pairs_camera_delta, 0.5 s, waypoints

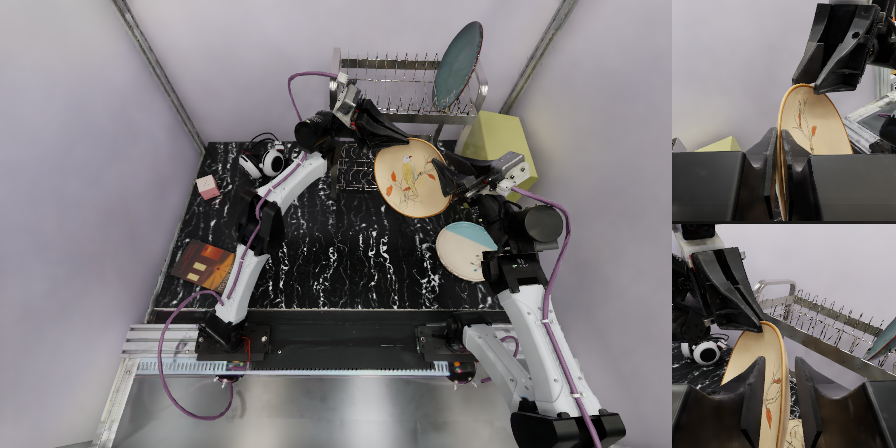R 214 -128 560, -55 -83 9, 83 -55 3, 25. L 142 -185 600, 85 20 -49, -34 92 -21, 5. Camera 853, -1 -51 -86

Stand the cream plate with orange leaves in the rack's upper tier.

R: position x=+1 y=-2 z=+21 rotation rx=-0.5 ry=+0.7 rz=+1.3 grip=-25 | L: position x=+0 y=+0 z=+2 rotation rx=-0.1 ry=-0.2 rz=+0.0 grip=-5
